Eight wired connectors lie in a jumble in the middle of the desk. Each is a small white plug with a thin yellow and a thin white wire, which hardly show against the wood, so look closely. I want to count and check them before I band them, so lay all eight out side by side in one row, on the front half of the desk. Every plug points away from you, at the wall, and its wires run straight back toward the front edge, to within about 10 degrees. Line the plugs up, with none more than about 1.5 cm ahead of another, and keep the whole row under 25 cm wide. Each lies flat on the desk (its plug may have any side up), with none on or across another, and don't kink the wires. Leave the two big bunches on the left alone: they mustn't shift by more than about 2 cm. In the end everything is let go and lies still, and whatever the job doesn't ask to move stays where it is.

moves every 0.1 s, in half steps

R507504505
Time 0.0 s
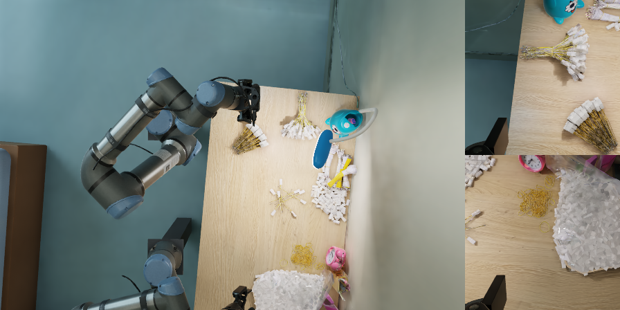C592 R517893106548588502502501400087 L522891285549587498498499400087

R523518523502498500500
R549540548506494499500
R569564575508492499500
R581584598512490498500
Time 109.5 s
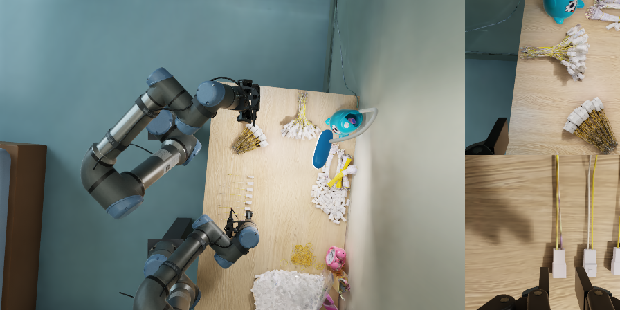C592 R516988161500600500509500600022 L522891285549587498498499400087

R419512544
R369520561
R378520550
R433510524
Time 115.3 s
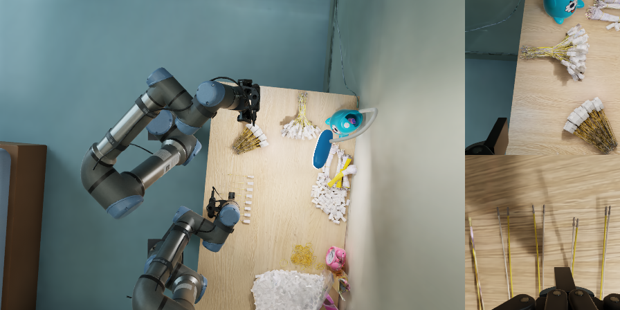C592 R498992183500600500509500600000 L522891285549587498498499400087

R499508520
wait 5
R500504498
R500506498
R500508500
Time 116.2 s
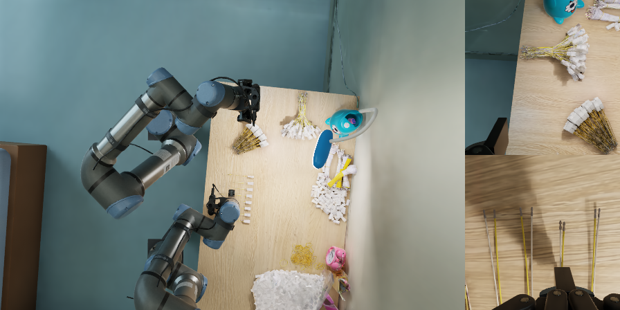C592 R498993184500600500509500600000 L522891285549587498498499400087

R500506500
R500506500
hold
R500504500
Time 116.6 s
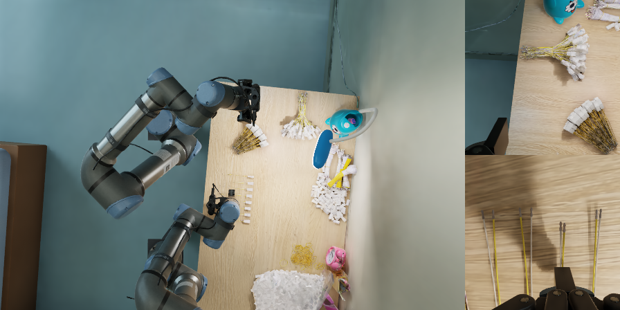C592 R498994184500600500509500600000 L522891285549587498498499400087

R500504500
R500506500
R500506500
R500506500
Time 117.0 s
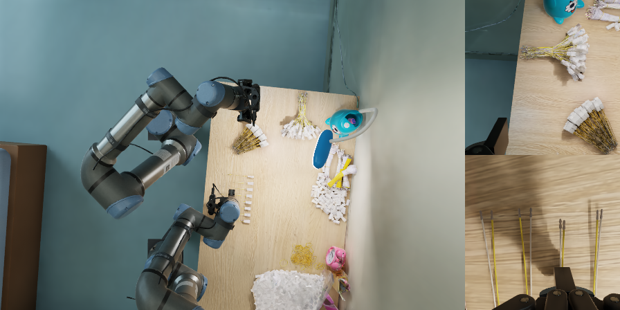C592 R498995184500600500509500600000 L522891285549587498498499400087

R500506500
R500506500
R500506500
R500504498
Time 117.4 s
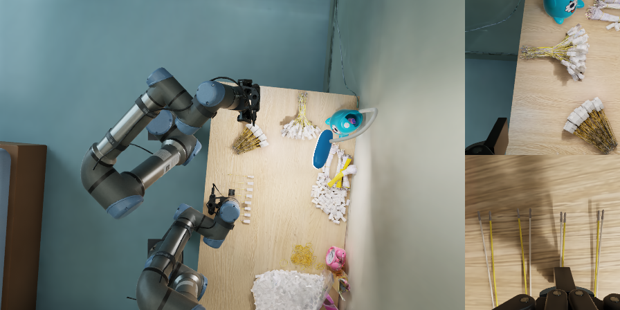C592 R498996184500600500509500600000 L522891285549587498498499400087

R500504498
hold
R500504500
R500500500
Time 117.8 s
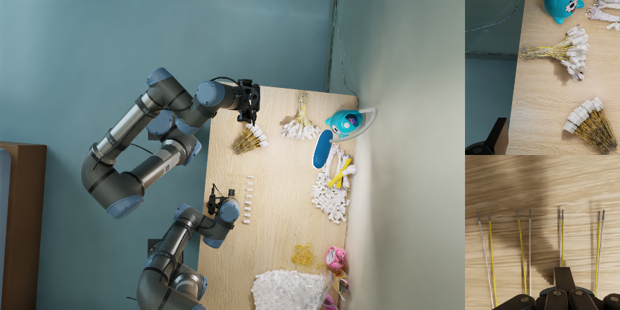C592 R498996184500600500509500600000 L522891285549587498498499400087

hold
R500498498
R500496500
R500494500
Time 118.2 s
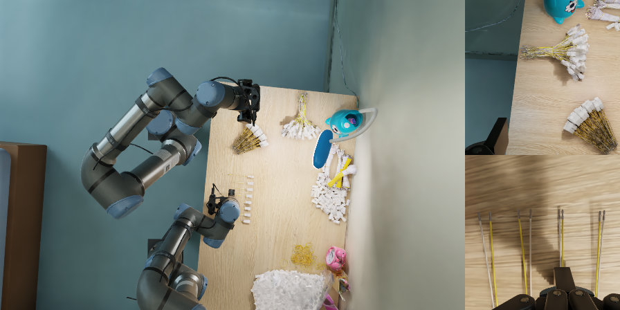C592 R498996184500600500509500600000 L522891285549587498498499400087

R500494502
R502488502
R502480502
R502466502
